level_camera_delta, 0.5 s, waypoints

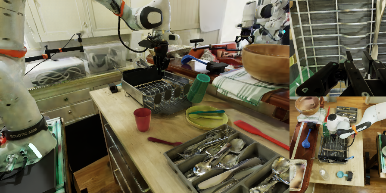R 75 253 798, -2 100 -2, -45 1 89, 21. Camera 428, -2 44 90, 100 5 0

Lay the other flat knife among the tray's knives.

R459545561502501499499
